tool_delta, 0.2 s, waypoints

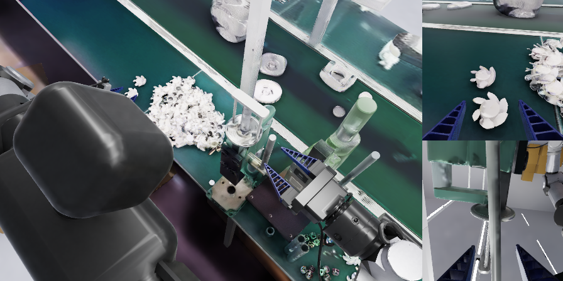R 137 633 292, -67 4 75, -74 13 -66, 50. L -315 1020 751, 52 27 81, 84 0 -54, 66. Camera 1062, 0 88 47, 100 0 0

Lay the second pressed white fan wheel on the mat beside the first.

R497500489501500499500 L510499491500500501501
